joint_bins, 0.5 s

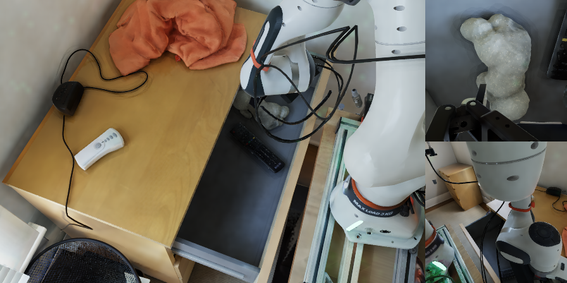R joints -53 40 9 -141 16 186 -42, 314 -314 -107, 9 -1 -100, 35 94 2, 88. Camera 226 430 1001, 15 -44 -89, -94 -33 0

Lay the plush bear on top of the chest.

129 135 125 137 128 126 130 254
